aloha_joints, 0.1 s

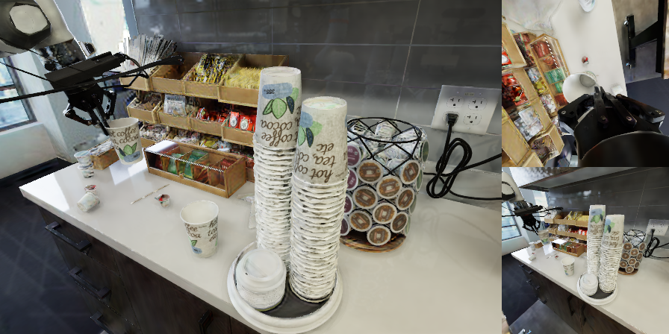R joints 11 -11 11 -122 -8 122 -52, 517 174 249, 22 -8 -97, -95 23 -23, 6. Camera 187 -541 495, 70 53 -48, 58 -81 -4
[0.188, -0.195, 0.187, -2.135, -0.139, 2.124, -0.909, 0.07]

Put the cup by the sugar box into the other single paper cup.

[0.145, -0.332, 0.071, -2.266, -0.093, 2.137, -1.088, 0.07]
